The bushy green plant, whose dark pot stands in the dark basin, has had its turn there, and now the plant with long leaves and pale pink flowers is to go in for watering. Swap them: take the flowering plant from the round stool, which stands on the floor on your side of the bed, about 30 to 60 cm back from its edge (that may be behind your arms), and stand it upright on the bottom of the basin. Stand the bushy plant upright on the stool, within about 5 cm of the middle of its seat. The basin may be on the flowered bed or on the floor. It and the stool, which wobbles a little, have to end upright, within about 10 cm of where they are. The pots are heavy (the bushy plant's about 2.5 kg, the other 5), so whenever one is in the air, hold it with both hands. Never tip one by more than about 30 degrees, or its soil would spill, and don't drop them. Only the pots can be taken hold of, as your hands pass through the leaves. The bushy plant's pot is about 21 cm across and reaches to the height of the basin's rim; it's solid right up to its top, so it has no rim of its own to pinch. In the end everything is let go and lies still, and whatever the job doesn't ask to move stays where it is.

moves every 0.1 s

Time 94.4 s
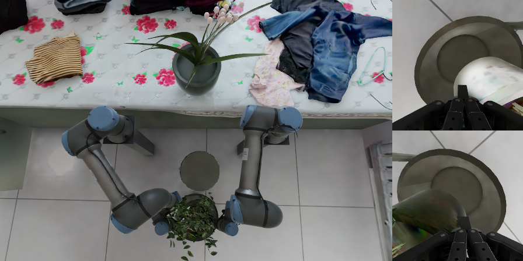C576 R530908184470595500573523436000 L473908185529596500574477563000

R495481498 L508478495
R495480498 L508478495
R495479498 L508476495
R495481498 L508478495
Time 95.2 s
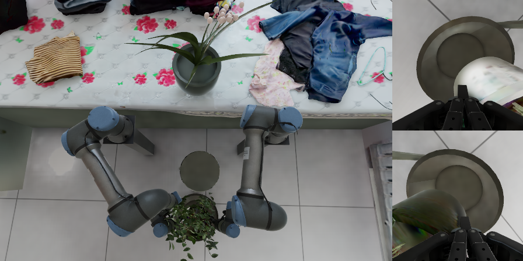C576 R530896184470595500573523436000 L473896185529596500574477563000

R495481498 L508479495
R496481498 L508478496
R496479499 L508477496
R496481498 L508478496
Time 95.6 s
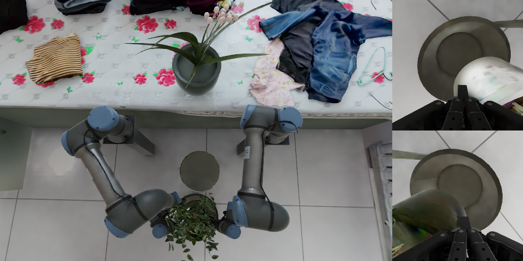C576 R530891184470595500573523436000 L473891185529596500574477563000

R496481499 L508479497
R496481499 L508478497
R496480500 L508477497
R496482499 L508479497
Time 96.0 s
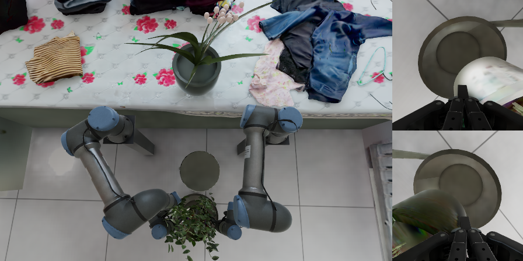C576 R530885185470595500573523436000 L473885185529596500574477563000

R496482500 L508479498
R495481500 L508479499
R496479501 L508478499
R495481500 L508479498
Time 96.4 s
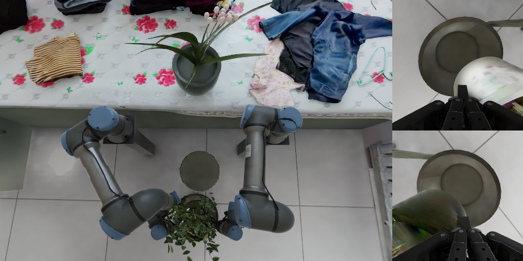C576 R530880185470595500573523436000 L473880186529596500574477563000

R496481501 L508479499
R496482501 L508478500
R496480502 L508478501
R495482501 L508479499
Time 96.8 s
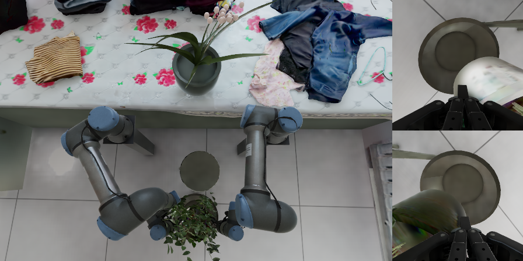C576 R531874186470595500573523436000 L473874187529596500574477563000

R495481502 L508480499
R495482503 L508479500
R496480504 L508478502
R496482503 L508479501
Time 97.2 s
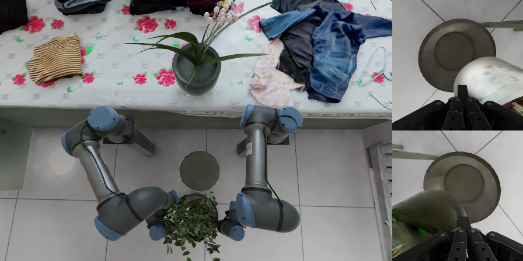C576 R531869188470595500573523436000 L473869188529596500574477563000

R496482503 L508479501
R496482503 L508479501
R496481504 L508479502
R496482504 L508480501
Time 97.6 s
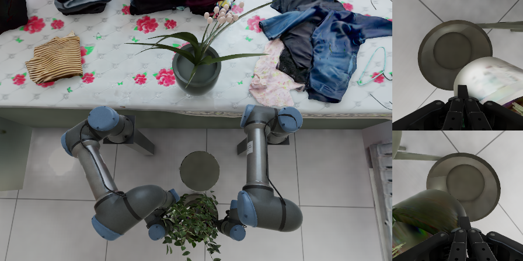C576 R531863189470595500573523436000 L474863190529596500574477563000

R496483505 L508480503
R496482506 L508480503
R496481506 L508479505
R496483505 L508481503
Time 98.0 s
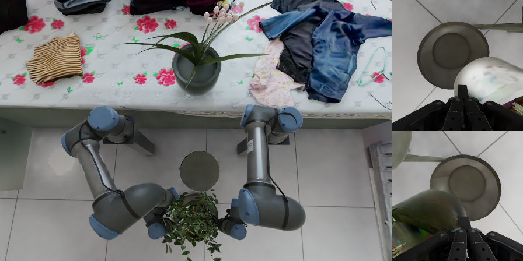C576 R531858192470595500573523436000 L474858192529596500574477563000

R496484506 L508481504
R496484507 L509482505
R496482508 L509480506
R496484507 L509482506
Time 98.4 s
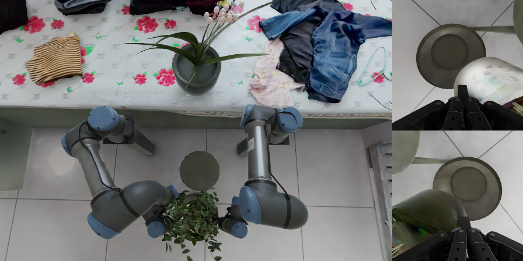C576 R531854195470595500573523436000 L474854195529596500574477563000

R496484507 L508482506
R496485509 L509482507
R497484510 L509481508
R497486509 L509483507
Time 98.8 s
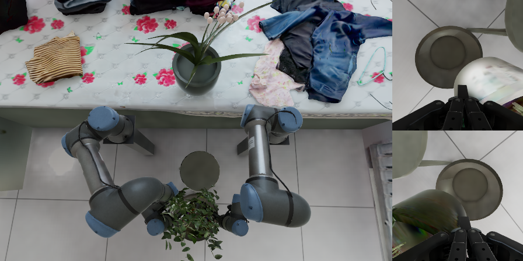C576 R531849198470595500573523436000 L474849199529596500574477563000

R497486510 L509484508
R496487510 L508484508
R497486512 L508484510
R496488510 L508485508
